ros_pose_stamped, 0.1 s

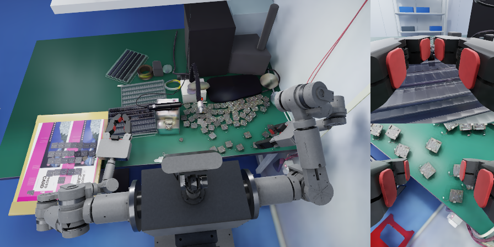R 368 -462 110, 33 27 -90, 63 -78 -1, 106. L 620 366 95, 99 -17 -2, -17 -98 -5, 9. Camera -160 24 1284, 50 -3 -87, -10 -99 -2
right_pose: {position: {x: 0.3681, y: -0.4622, z: 0.1099}, orientation: {x: -0.920, y: -0.325, z: -0.205, w: 0.076}}
right_gripper: {position: 0.1060}
left_pose: {position: {x: 0.6199, y: 0.3664, z: 0.0950}, orientation: {x: 0.709, y: -0.079, z: 0.700, w: 0.043}}
left_gripper: {position: 0.0091}

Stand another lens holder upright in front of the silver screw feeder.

right_pose: {position: {x: 0.3682, y: -0.4624, z: 0.1098}, orientation: {x: -0.920, y: -0.325, z: -0.205, w: 0.076}}
right_gripper: {position: 0.1057}
left_pose: {position: {x: 0.6259, y: 0.3651, z: 0.0930}, orientation: {x: 0.709, y: -0.075, z: 0.699, w: 0.046}}
left_gripper: {position: 0.0003}
